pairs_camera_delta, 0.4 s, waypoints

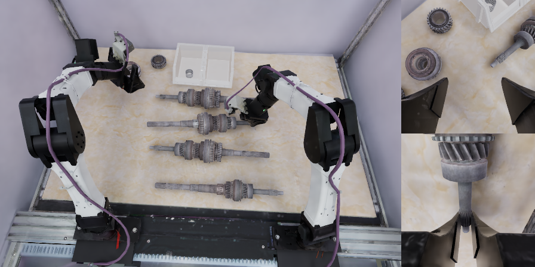R 192 -42 938, -37 44 82, -7 -89 45, 17. L -246 -207 915, 61 -25 75, 71 60 -38, 90. Camera 840, 0 -46 -89

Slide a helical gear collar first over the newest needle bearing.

R: position x=+0 y=+0 z=+0 rotation rx=+0.0 ry=+0.0 rz=-0.1 grip=-17 | L: position x=-155 y=-70 z=+67 rotation rx=-3.6 ry=-17.4 rz=-21.2 grip=+1
